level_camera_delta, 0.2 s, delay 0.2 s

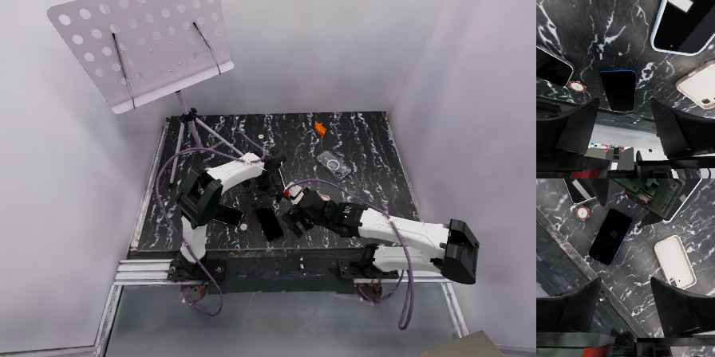R 78 833 335, -55 71 45, 63 -1 77, 85. L -29 893 419, -4 100 0, 93 3 37, 84. Camera 960, -2 86 51, 100 2 0

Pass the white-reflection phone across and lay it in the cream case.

R500500500500500500501 L499503472493496495501
